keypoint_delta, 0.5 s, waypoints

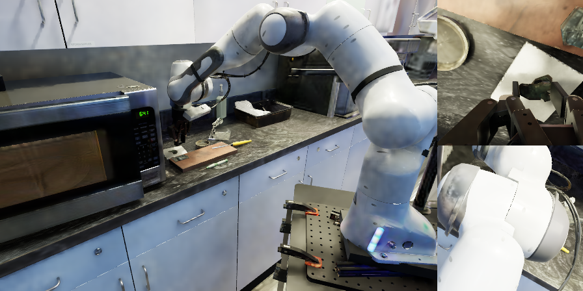R -176 438 1018, -11 99 7, -54 0 -84, 40. Camera 496, 0 41 91, 100 1 0

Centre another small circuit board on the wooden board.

R599492471463499453528499513
